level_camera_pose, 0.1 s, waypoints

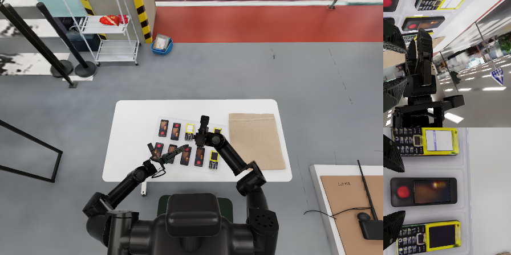R 53 1202 468, 7 94 34, 98 -1 -20, 63. L -46 1117 391, 84 0 54, 20 -93 -32, 41. Camera 1243, -1 91 42, 100 2 0
R513801367507594534598499480063 L488779348584500554520407468041

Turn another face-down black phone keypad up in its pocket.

R513804367507594534598499480063 L488779348584499554519407468042
